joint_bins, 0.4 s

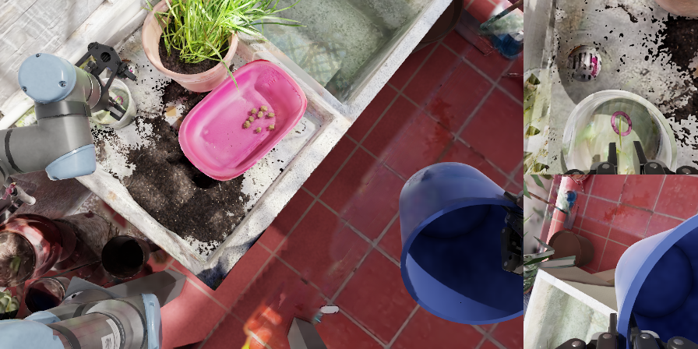R joints -67 -70 -101 -73 79 110, 482 -294 433, 46 0 -89, -89 -1 -46, 12. L joints -61 -94 -127 -35 93 45, 484 440 93, 18 15 -97, -25 -95 -20, 18. Camera 319 1 960, 15 6 -99, 36 -93 0

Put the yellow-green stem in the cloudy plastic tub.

128 128 128 128 128 128 0 131 140 129 115 127 130 106
